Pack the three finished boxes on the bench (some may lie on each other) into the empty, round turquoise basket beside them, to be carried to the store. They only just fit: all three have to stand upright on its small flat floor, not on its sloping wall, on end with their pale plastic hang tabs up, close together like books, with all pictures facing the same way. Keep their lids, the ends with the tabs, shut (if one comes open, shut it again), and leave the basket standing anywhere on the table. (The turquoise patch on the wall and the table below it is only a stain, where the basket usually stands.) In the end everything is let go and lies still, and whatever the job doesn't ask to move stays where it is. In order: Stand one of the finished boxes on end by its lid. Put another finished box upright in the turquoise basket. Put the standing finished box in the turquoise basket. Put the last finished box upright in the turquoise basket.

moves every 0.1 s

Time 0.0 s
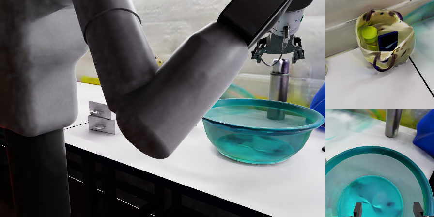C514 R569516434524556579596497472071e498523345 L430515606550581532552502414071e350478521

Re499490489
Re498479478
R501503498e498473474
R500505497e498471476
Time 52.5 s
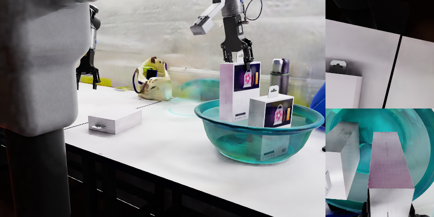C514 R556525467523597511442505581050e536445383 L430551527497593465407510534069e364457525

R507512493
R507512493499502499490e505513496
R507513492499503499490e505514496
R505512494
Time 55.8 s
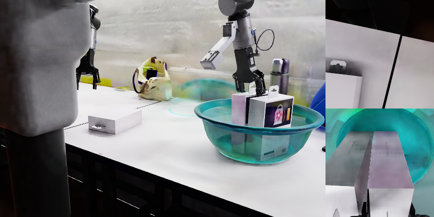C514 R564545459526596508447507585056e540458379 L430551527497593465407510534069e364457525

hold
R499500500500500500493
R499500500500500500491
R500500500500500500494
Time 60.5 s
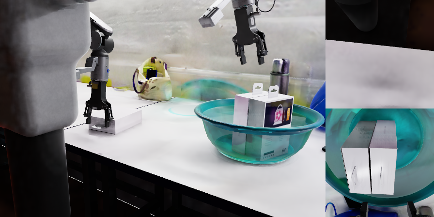C514 R562520459526596508447507585054e537449376 L447575492494599490412500548069e389465529

L499508499
L499507500
L499507500
L499508500e498509501
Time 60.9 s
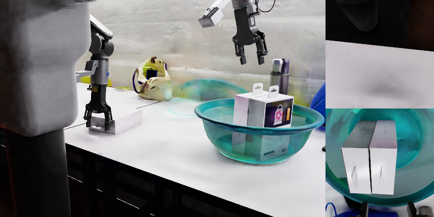C514 R562520459526596508447507585054e537449376 L447578492494599490413499549069e390467529

L499507500e497509501
L500503499
hold
hold
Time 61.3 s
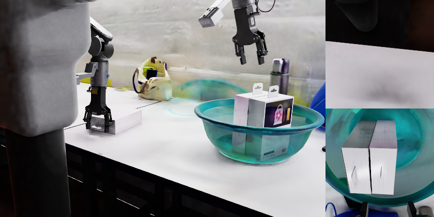C514 R562520459526596508447507585054e537449376 L447579492494599490413499548069e390469529

hold
L500500501499500500460
L500500501499500500460
L501500500500499500460
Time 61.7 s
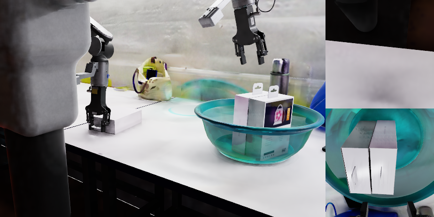C514 R562520459526596508447507585054e537449376 L447579492494599489412500548039e390469529

L500500499500500500461
L500500500500501500461
L500500500500500500461
L508495497497494501490
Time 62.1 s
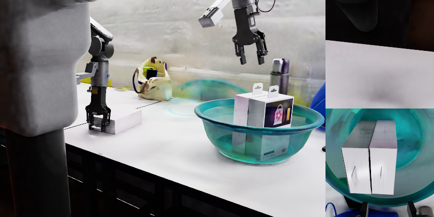C514 R562520459526596508447507585054e537449376 L447579492493599488412500547040e390469529

L517490495494489502490
L526485496492486502490
L529483495491484503490
L531483495491483502490
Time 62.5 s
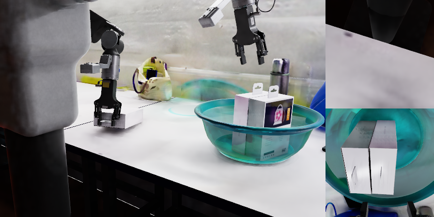C514 R562520459526596508447507585054e537449376 L457573488493596474404500526040e393470529

L531484495490484502490
L530484496490484501490e513496498
L531484496490483501490e512495498
L531483498491484500490
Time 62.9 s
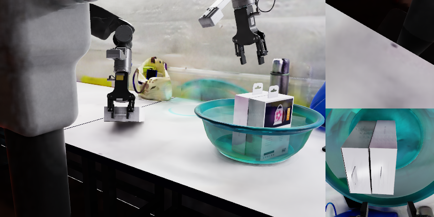C514 R562520459526596508447507585054e537449376 L469566486499591458400500502040e397470528

L532483497490484499490
L532484496489484499490
L532484496489484498490
L533484496489484497490
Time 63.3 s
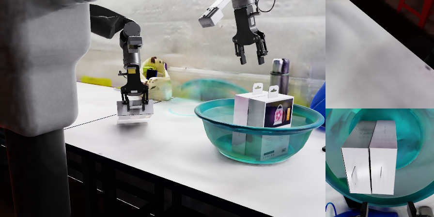C514 R562520459526596508447507585054e537449376 L482559483512582445402500478040e399473528

L532484497489485497490e503505499
L532485498489485496490e502506500
L532486498490485496490
L532486498489484495490
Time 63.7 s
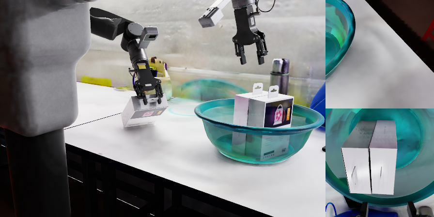C514 R562520459526596508447507585054e537449376 L496552482531571437410501457040e399476528

L532485498489485494490
L530486499489485494490
L531486500489485493490
L528487501489485492490
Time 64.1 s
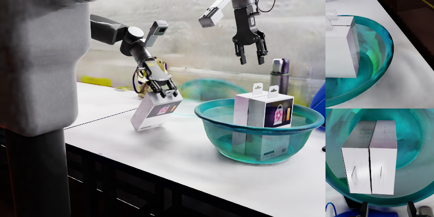C514 R562520459526596508447507585054e537449376 L509546481551557436422501438040e397483528

L527487501489486491490
L520488503489488490490
L515489505489489489490
L502491510489491490490
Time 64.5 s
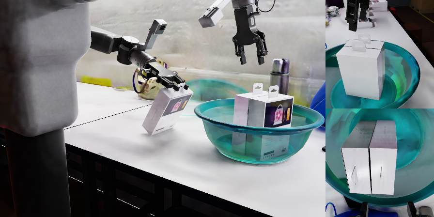C514 R562520459526596508447507585054e537449376 L517541483570538439434501425040e393490527

L491492511490494490490
L484493516491497490490
L481494518491498490490
L479496522491498490490
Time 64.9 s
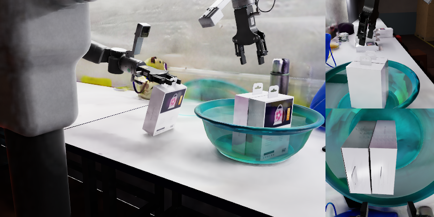C514 R562520459526596508447507585054e537449376 L510538489576518438437500423040e385496526

L477498521491499490490
L486501514495499494490
L488502513496499495490
L486500513495500494490
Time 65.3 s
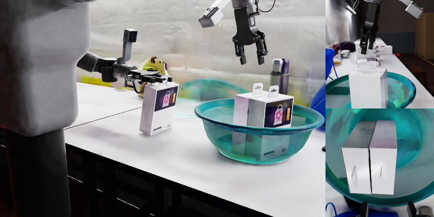C514 R562520459526596508447507585054e537449376 L504537494577504437436500423040e381500525

L487502515495499495490
L492501510497499496490
L493502508497499497490
L492502508497499497490
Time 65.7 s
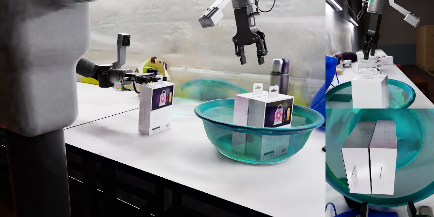C514 R562520459526596508447507585054e537449376 L500537498578496437437500422040e379503523

L493502507497499497490
L494502506498499498490
L495502506498500498490
L494502506498500498490
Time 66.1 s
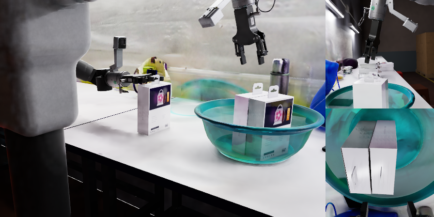C514 R562520459526596508447507585054e537449376 L497537500577490437437500422040e378505522

L495502505498499498490
L496502504
L498502503
L499501502
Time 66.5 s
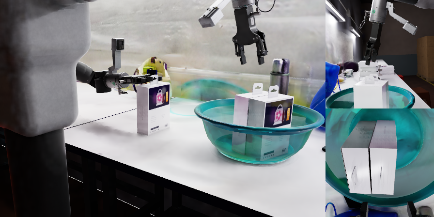C514 R562520459526596508447507585054e537449376 L496537501578488438438500422040e378506522

L499501502
L499501502
L499501502
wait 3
L500501501500500499531
L500501501500500499531
L501500499500500500526
L501498497500501499507
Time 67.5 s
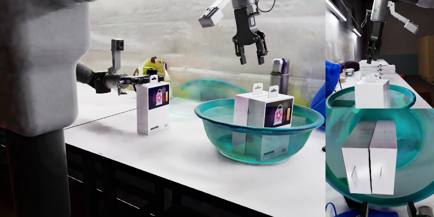C514 R562520459526596508447507585054e537449376 L496538501578488438438500422069e378506522

L500498498
hold
hold
L495483504
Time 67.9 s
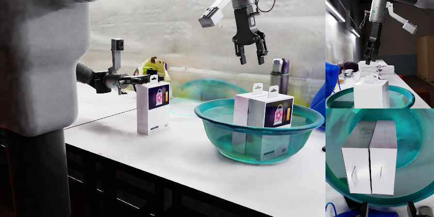C514 R562520459526596508447507585054e537449376 L496536501577488438437500422069e377505522

L490466508
L479457519
L470459524
L466461527
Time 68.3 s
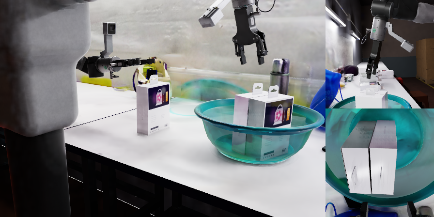C514 R562520459526596508447507585054e537449376 L486521508577487438437500422069e367497523

L466461526
L468462526
L469464525
L482479514
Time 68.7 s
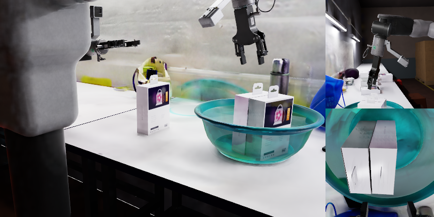C514 R562520459526596508447507585054e537449376 L474507518577487438437500422069e356489522

L495493505
hold
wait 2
R496499505e500497504
R486497517501497500500e499491513
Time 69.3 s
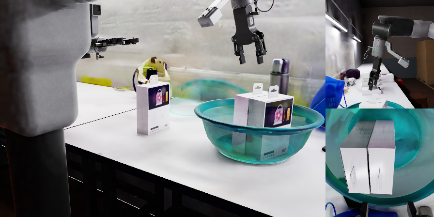C514 R561519461526596508447507584054e537448378 L473506519577488438438500422069e355488522

R471496533502494500500e497483525
R456497544502492500500e494477537
R442500551501490500500e490474547
R430505553501489500500e485474554
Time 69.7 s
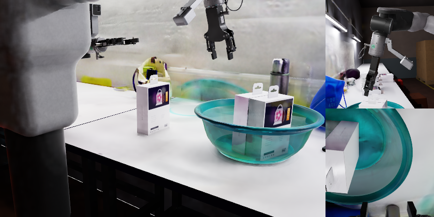C514 R541518480524596515438503579054e533439393 L473506519577488438437500422069e355488522

R421511550501488501500e479475557
R417517542500488501500e474478557
R419522533500488501500e471483554
R424525523499489501500e470488548
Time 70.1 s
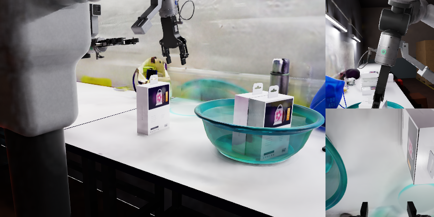C514 R508525496518596520427500568054e523431414 L473506519577488438437500422069e355488522

R435524513499491501500e472492541
R450520507499493501500e477496530
R470513502499496500500e486499518
R488506501e494500508
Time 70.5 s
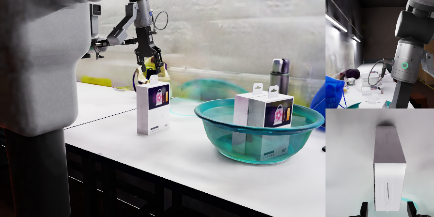C514 R491531500516596521422500562054e515429425 L473506519577488438437500422069e355488522

R496502500
hold
hold
hold
R501506500499500500516
